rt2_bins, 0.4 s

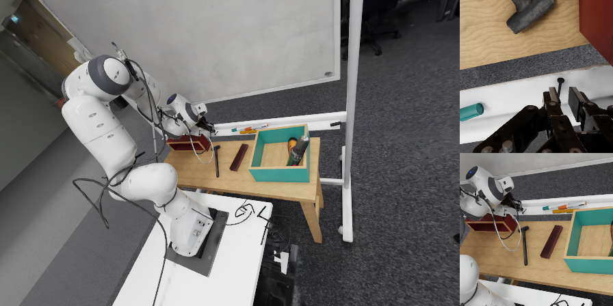R 517 109 39, 27 -2 -96, 21 98 4, 19. Camera -149 -564 700, 51 51 -69, 30 -86 -41

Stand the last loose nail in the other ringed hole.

0 128 128 128 128 128 128 201
